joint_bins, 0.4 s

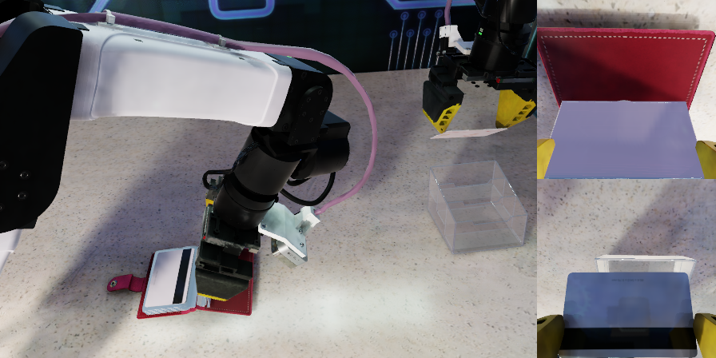R joints -1 113 104 -84 -3 -4, 361 -301 144, -6 6 -100, 5 -100 -6, 84. L joints -54 126 99 -84 -16 35, 235 59 63, 4 44 -90, -100 6 -1, 91. Camera -125 -4 495, 75 -3 -66, -7 -100 -4

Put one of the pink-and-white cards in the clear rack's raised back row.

128 128 129 128 129 128 216 128 128 128 128 128 128 234
